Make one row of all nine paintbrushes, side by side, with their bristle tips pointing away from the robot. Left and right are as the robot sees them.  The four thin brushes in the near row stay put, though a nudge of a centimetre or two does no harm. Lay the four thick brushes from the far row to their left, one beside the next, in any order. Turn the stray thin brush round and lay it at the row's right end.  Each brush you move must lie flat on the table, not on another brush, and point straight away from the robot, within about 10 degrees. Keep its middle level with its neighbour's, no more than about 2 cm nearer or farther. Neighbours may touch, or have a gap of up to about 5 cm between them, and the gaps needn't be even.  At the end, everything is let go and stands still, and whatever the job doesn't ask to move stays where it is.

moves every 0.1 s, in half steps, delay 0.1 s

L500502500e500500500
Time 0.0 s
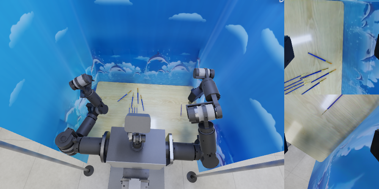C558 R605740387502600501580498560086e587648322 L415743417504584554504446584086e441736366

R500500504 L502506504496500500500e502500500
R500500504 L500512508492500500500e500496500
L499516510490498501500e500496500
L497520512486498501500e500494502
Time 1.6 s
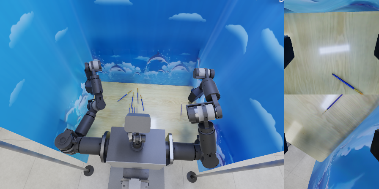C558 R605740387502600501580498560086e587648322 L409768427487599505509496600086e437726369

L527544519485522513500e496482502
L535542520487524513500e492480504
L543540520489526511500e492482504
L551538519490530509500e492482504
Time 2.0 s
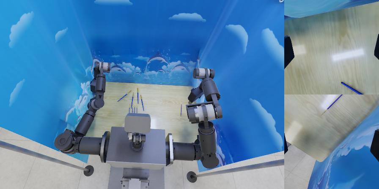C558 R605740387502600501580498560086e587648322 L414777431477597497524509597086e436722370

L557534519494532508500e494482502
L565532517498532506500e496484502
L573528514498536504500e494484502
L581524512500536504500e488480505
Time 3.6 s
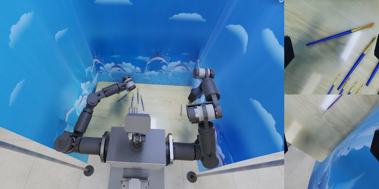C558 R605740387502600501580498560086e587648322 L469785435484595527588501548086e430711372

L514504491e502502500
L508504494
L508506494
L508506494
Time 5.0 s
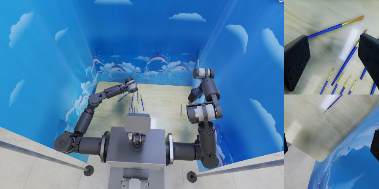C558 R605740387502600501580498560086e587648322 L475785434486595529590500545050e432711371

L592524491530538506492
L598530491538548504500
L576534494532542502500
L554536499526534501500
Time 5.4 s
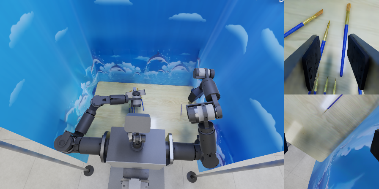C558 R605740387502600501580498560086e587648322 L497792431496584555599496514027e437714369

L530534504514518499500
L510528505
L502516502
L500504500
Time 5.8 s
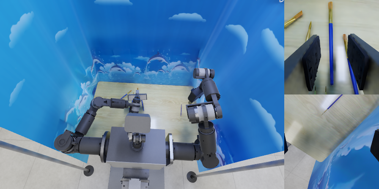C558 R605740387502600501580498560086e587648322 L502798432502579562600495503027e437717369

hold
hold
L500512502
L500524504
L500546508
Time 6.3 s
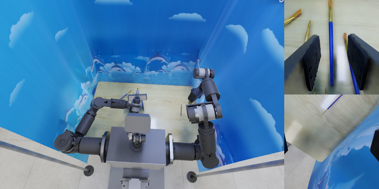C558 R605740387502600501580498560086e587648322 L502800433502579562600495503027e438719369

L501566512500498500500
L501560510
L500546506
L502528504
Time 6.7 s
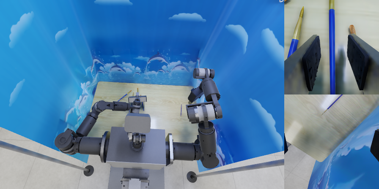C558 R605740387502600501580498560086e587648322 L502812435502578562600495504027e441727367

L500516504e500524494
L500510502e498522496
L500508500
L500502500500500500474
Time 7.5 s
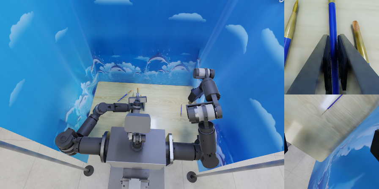C558 R605740387502600501580498560086e587648322 L502815436502578562600495504006e441731366

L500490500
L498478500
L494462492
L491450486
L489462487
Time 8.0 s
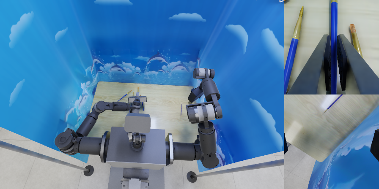C558 R605740387502600501580498560086e587648322 L502810434502578562600495503003e439728368

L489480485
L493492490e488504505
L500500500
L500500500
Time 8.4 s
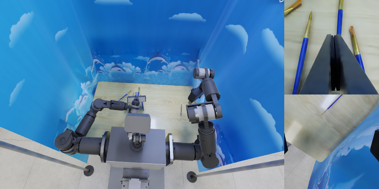C558 R605740387502600501580498560086e587648322 L500805432502578562600495504000e436725370

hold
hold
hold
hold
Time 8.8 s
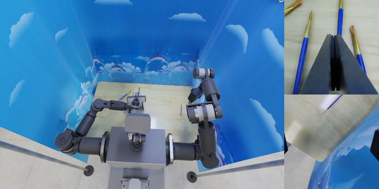C558 R605740387502600501580498560086e587648322 L500806432502578562600495503000e435725370

L502490498500500500520
L502478496502500500520
L506458494504504502506
L510440491506508506500
L510464499512512507500
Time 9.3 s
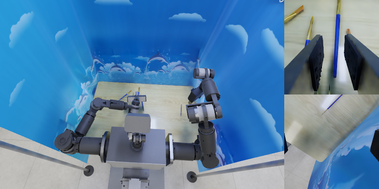C558 R605740387502600501580498560086e587648322 L501799431502577564600496502020e435722370

L510492507518516507500
L506510508510510505500
L500518508
L498512504e496520500
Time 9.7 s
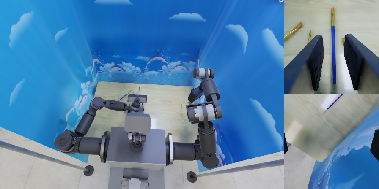C558 R605740387502600501580498560086e587648322 L502797432504572570600500494020e435721370

Le496514500
hold
hold
hold
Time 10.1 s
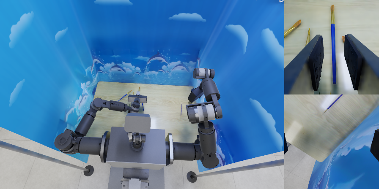C558 R605740387502600501580498560086e587648322 L502798432504572570600501493020e435723370

L502512504
L502526506
L503550512
L503568520
L503560516
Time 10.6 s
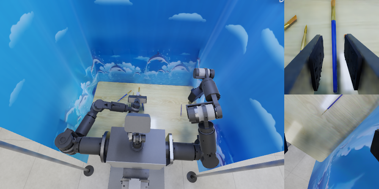C558 R605740387502600501580498560086e587648322 L502806435504572570600501494020e437727369

L503546512
L502530508
L502516502e502524494
L502510502e498520496
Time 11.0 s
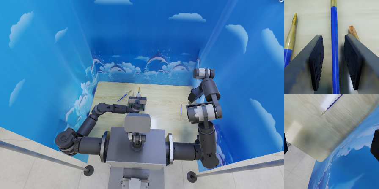C558 R605740387502600501580498560086e587648322 L503815437504572570600501494020e439734366

L500508502
L500504500500498498480
L500500500500498498480
L500500500500500500495
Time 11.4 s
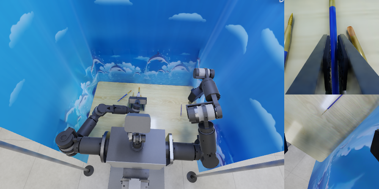C558 R605740387502600501580498560086e587648322 L503815438504571570600500494006e439736366

L500500500500500500495
L500500500500500500495
L500490500
L500478498
L496462492
L491450486
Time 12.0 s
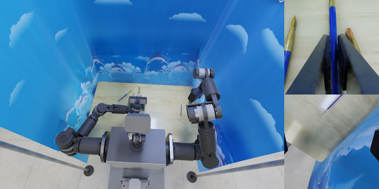C558 R605740387502600501580498560086e587648322 L503813437504571570600500494006e439735366

L489462485
L489478485
L494492492
Le494508500
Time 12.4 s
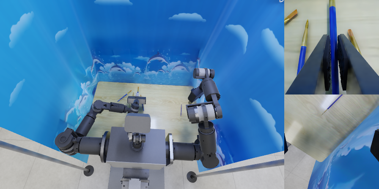C558 R605740387502600501580498560086e587648322 L501806433504572569600500494006e434730369

hold
hold
hold
hold
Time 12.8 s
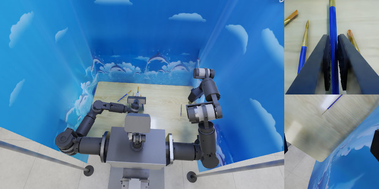C558 R605740387502600501580498560086e587648322 L501806433504572570600500494006e433730369

L493498490
L485496481
L472496459
L461494442500498502495
L448496427500496504495
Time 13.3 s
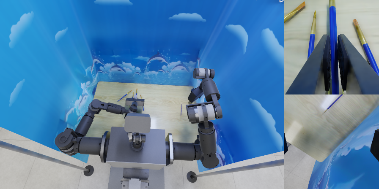C558 R605740387502600501580498560086e587648322 L496806426504572569600500495006e429730371

L441498413
L441502411502496502495
L439508411502494504495
L445522417
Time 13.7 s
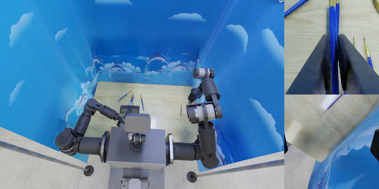C558 R605740387502600501580498560086e587648322 L484805407500571570600502498006e422732372

L452532426500498502495e483550491
L470536456e487550489
L487538479
L494526492
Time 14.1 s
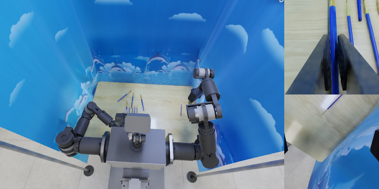C558 R605740387502600501580498560086e587648322 L476812395498571570600504499006e420740371

L498514498
L500506500500500500514
L502502500500500500514
L502500500500500500505e498510496
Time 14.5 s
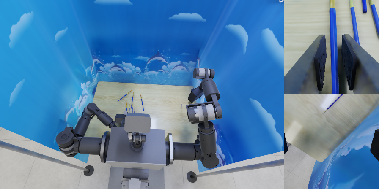C558 R605740387502600501580498560086e587648322 L475815394498571570600504500017e419742370

Le496510496
hold
hold
hold
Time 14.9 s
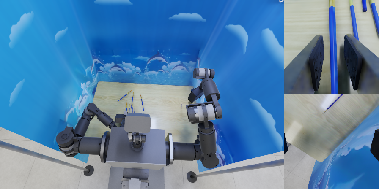C558 R605740387502600501580498560086e587648322 L475815394498571570600504499020e419743370

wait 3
L500486500
L502472502
L523450513496502500505
L543434522494502498505
L570436534490504495500e520466505
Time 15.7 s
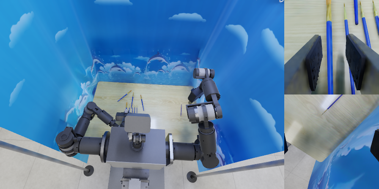C558 R605740387502600501580498560086e587648322 L478807396498572569600504499024e420739371

L590442543484508493500e526464503
L599456549481508491500
L601468555482508493500
L589488551486506495500
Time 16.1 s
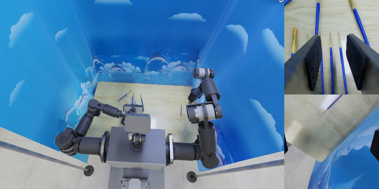C558 R605740387502600501580498560086e587648322 L498796407506580560600498493025e427731371

L577504548490504495500
L544518534496502496500
L517524519
L506514508
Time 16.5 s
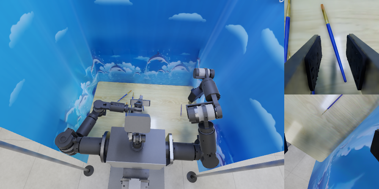C558 R605740387502600501580498560086e587648322 L511796415510583555599495490025e436729369

Le506492500
hold
hold
hold
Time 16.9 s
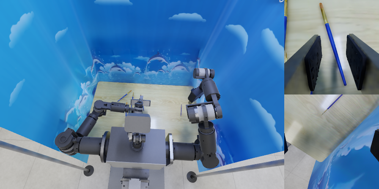C558 R605740387502600501580498560086e587648322 L511798416509583555599495490025e437729368

hold
L500512506
L501526512
L503550522
L504568530498498500500
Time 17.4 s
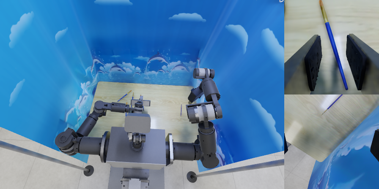C558 R605740387502600501580498560086e587648322 L511803418509583554599495491025e438731367

L503562526
L503546522
L503530512
L500516506
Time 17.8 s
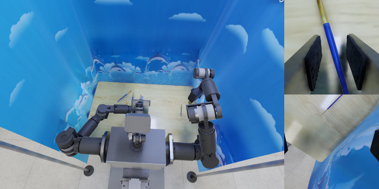C558 R605740387502600501580498560086e587648322 L512814424509583554600495491025e441736364

L500508504
L500506502
L500504500500500500476
L500502500500500500476
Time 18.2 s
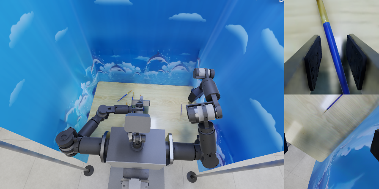C558 R605740387502600501580498560086e587648322 L512816425509583555600495491016e442737364

L500500500500500500494
L502500500500500500494
L502502498500500500494
L500490498
